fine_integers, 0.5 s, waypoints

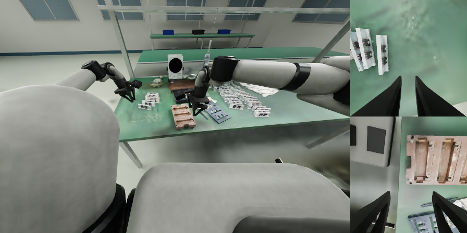R 426 -32 147, -2 14 -99, 98 21 1, 59. L 549 315 119, -5 -26 -97, -97 23 -1, 19. Base. Camera 62 59 475, 70 0 -72, 0 -100 0
42630,-3181,14703,-19077,-23618,-1448,5869,54868,31530,11931,18225,-22947,2541,1895,0,0,0

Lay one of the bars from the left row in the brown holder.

42659,-3170,14729,-19079,-23627,-1455,6030,54872,31533,11934,18236,-22946,2537,1932,2452,551,-49
